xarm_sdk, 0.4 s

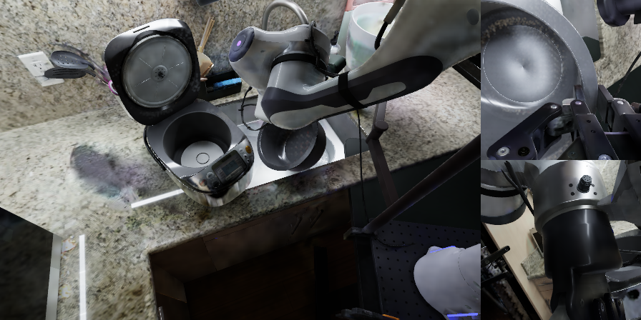R 363 -355 335, -57 -26 -78, -78 -14 61, 15. Camera 503 154 876, 7 -54 -84, -99 -13 0
arm.set_servo_cartesian([362.7, -355.0, 334.7, 141.9, -7.0, -74.2])
arm.set_gripper_position(153)

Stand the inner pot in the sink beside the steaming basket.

arm.set_servo_cartesian([397.2, -385.9, 283.1, 142.1, -7.8, -78.7])
arm.set_gripper_position(0)
